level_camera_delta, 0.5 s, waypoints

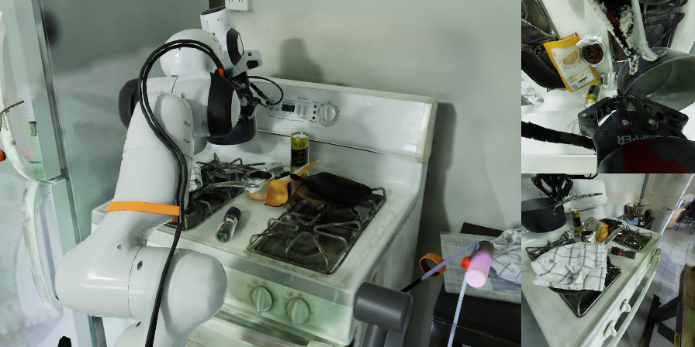R -37 453 1428, 25 94 24, -75 3 67, 5. Camera 656, 0 40 92, 100 1 0

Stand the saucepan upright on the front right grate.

R494490497501497502495
